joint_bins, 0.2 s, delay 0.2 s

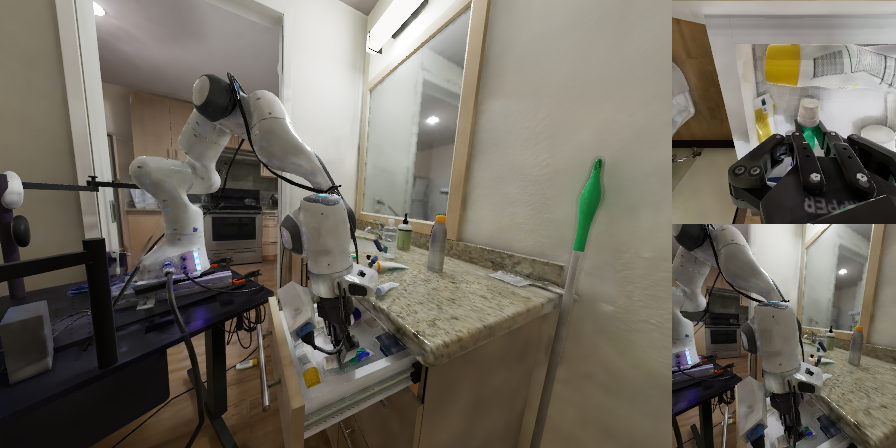R joints -73 44 -10 -107 33 153 -82, 635 90 -104, 8 14 -99, -87 49 0, 22. Camera 829 -219 232, -58 80 -13, 80 59 5

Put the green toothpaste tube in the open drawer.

128 128 127 129 128 128 128 1
